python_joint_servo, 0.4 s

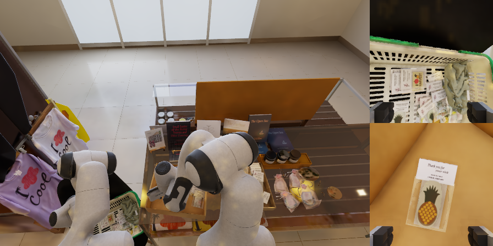R joints 4 19 26 -154 -39 168 88, 303 16 57, 0 0 -100, 42 -91 0, 78. L joints 9 71 30 -121 -108 123 148, 279 489 -186, 29 -35 -89, 36 -82 44, 76. Camera -103 -69 1087, 66 -2 -75, -5 -100 -1
right.servo_j([0.077, 0.323, 0.455, -2.682, -0.681, 2.926, 1.529])
right.gripper.move(0.078)
left.servo_j([0.151, 1.247, 0.532, -2.112, -1.879, 2.148, 2.589])
left.gripper.move(0.076)

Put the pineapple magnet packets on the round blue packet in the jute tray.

right.servo_j([0.074, 0.376, 0.449, -2.641, -0.764, 2.923, 1.399])
left.gripper.move(0.078)
